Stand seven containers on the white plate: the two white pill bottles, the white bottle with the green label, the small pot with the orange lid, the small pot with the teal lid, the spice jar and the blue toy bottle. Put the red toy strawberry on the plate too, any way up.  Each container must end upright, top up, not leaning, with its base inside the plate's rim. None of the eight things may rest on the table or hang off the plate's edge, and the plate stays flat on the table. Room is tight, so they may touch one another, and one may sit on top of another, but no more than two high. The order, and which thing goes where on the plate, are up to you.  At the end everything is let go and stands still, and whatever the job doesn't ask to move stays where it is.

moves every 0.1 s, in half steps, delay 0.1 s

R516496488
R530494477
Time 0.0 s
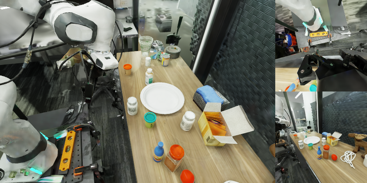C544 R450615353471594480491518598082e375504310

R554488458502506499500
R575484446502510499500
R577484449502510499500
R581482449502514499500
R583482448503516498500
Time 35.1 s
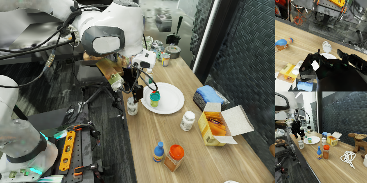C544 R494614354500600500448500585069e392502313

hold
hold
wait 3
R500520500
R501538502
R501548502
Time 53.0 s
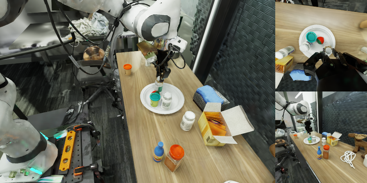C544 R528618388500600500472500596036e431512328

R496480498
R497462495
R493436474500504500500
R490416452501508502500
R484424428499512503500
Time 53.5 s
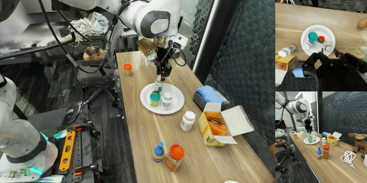C544 R528613386501600500473500596043e429511327

R481442411499514503500
R476462402498514504500
R474482427499510505500
R473494428499510505500
R473500425499510505500
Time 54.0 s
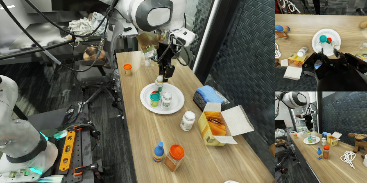C544 R528603371502600500480500598043e421506321

R476502414499512505500
R481500430500510504500
R483500429501510502500
R482502427501510502500
R483504417501512502500
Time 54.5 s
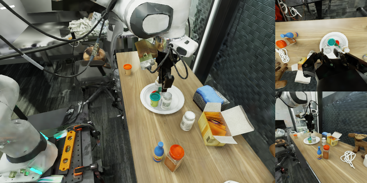C544 R525603356500600500487500599043e416504318

R486502434500510500500
R486502431502510499500
R487502428502510499500
R486504419502512499500
R489502436502510499500
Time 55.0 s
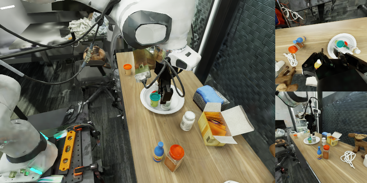C544 R523604341500600499494501600043e411503315

R490502433502510499500
R491502431500510500500
R491502419500512500500
R493502434500508500500
R493502430500508500500
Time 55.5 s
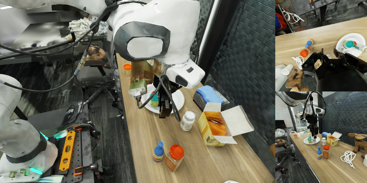C544 R521605326499600500502500600043e408503312

R493502430500506500500
R493502427499506498500
R495502433
R495500442
R497500453
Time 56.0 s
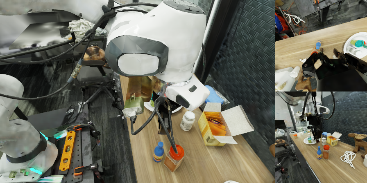C544 R520606312500600501506499600043e406502310

R500498461
R501498467
R501498471
R501498478
R501498478
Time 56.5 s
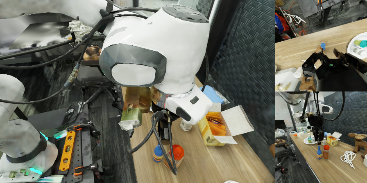C544 R519607306500600501506499600043e405502309

R501498478
R502498476
R503498477
R502498485
R503498489
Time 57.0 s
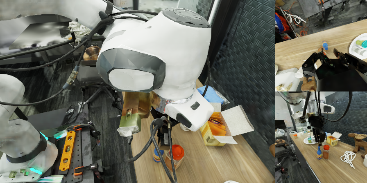C544 R518607302500600501506499600043e405502309

R503496493
R503496493
R503496493
R503496493
R503498493
R504498495
R503500498
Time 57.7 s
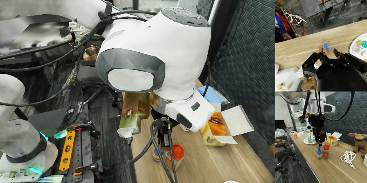C544 R518607302500600500506500600043e405502309

hold
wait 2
R504522500
R504544500
R503554501
R500558500
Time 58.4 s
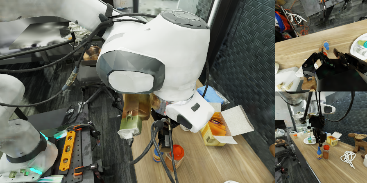C544 R519608301501600500505500600043e405502309

R500544500
R500526500
R500514500
R500508500
R500508500501502502460
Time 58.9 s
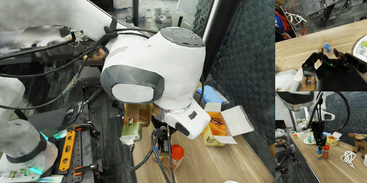C544 R519614301500600499505501600043e408503309

R500510500501502502460
R500510500501502502460
R500510500503502501468
R501506502502502499476
R501504502502502499483
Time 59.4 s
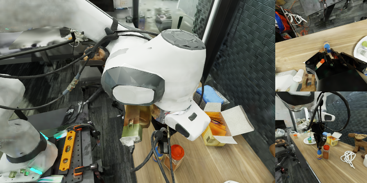C544 R519615301500600499506501600016e408503309

R501484506502502499484
R502466511503502501484
R506438534503502501484
R509414558
R512410582501498502490
R511418596
R511430599
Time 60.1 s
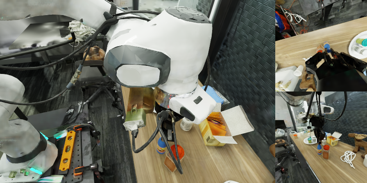C544 R522606307501600499506501600015e407502310

R505450574
R507454573
R508454575503498505490
R511452587503498505490
R511460575503498505490
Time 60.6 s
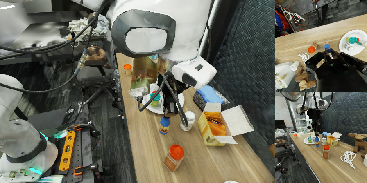C544 R524597321502600499504501600015e406502311

R513460579503498505490
R515460582504498507490
R516456593504498507490
R514462578504500507490
R514462581504500507490
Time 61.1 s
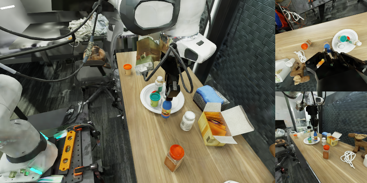C544 R527591334503600499503501600015e409503313

R516460584502500508490
R516454593502498508490
R513462579503498505490
R514460581503498505490
R515460582501498506490
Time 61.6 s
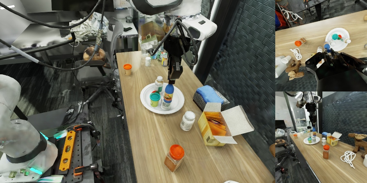C544 R530585347503600499501501600015e413504316

R515454591502498508490
R513462576502498508490
R515466580501498506490
R516468584501498506490
R517466595500498507490
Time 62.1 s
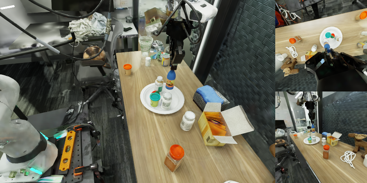C544 R533579360503600500500500600015e418505319

R512472577500500507490
R511508561499498505490
R511542545
R507568538
R509582530
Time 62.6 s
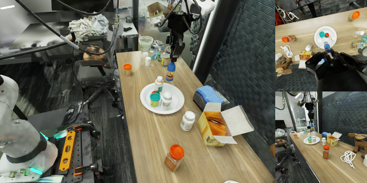C544 R535580372501600501499499600015e425508322

R502588520
R497584511497498499490
R494568506
R491552505
R490540503
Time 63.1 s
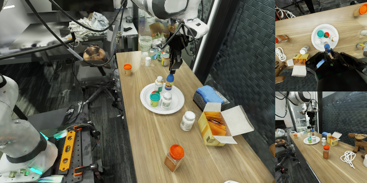C544 R537597375499600501499499600015e429510324

R493532504
R493526504
R493522504
R495516503
R495514503
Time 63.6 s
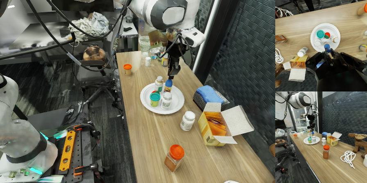C544 R536603375500600501499499600015e430511324

R495514503
R495514503
R495514503
R496508505
R496504505
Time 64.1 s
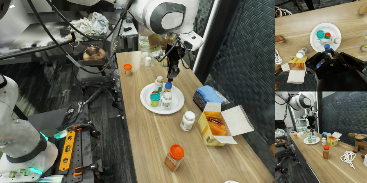C544 R536606375500600501499499600015e431511324

R498500504
R496498505
R496496505
R496496505
R496496505
R497498502
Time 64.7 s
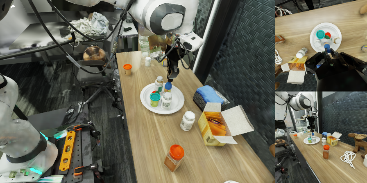C544 R536607375500600500498500600015e431511324

R498498501
R497498499
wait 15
R495504496
R490510492
R487516489
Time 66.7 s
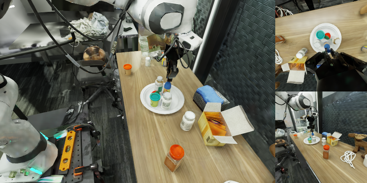C544 R535607375500600500498500600015e430511324

R487520489
R491522489
R494524490
R497522490
R500522493
